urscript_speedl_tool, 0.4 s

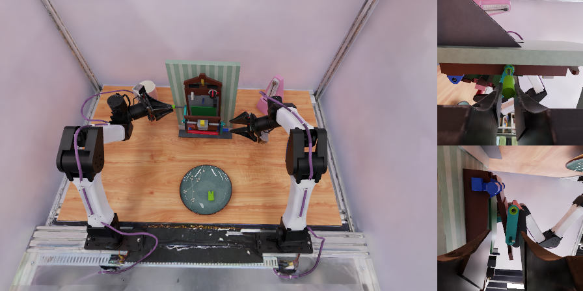R 78 770 538, -85 53 6, -2 8 -100, 39. L -180 716 590, 88 1 47, 1 -100 1, 16. Camera 917, 2 86 50, 100 -2 0

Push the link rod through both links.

speedl(in_tool([-0.001, -0.001, 0.000, -0.01, 0.00, -0.01]), a=5) # right
rq_move(137) # right
speedl(in_tool([0.000, 0.000, 0.000, 0.00, 0.00, 0.00]), a=5) # left
rq_move(255) # left
